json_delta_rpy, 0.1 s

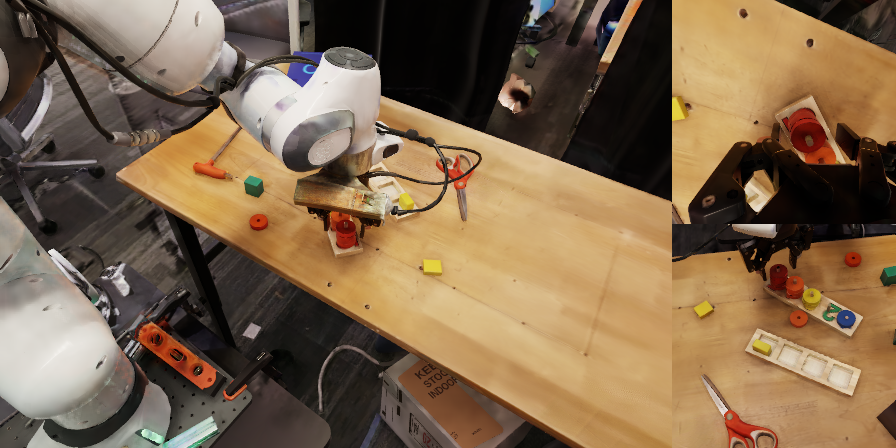R 457 -73 53, 0 0 -100, -44 90 0, 59. Camera 20 -427 698, 50 43 -75, 65 -76 0

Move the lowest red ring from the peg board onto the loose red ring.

{"arm": {"position": {"x": 0.0, "y": 0.0, "z": -3.0}, "grip": 0.73}}
